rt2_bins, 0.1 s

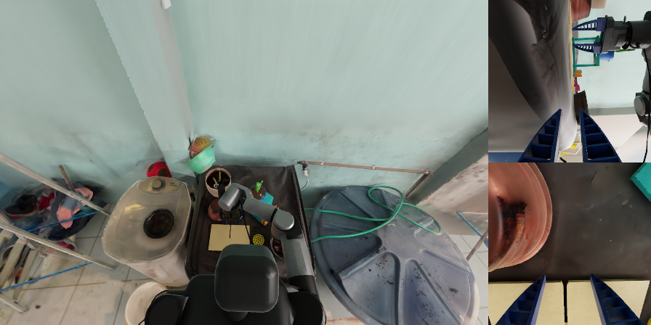R 417 50 20, 3 3 -100, 1 -100 -3, 54. L 102 131 3, 90 -44 -1, -1 -3 100, 21. Camera -51 -15 1063, 67 0 -75, 2 -100 1

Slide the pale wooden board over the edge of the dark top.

0 128 128 127 128 128 128 119 128 128 128 128 128 128 206
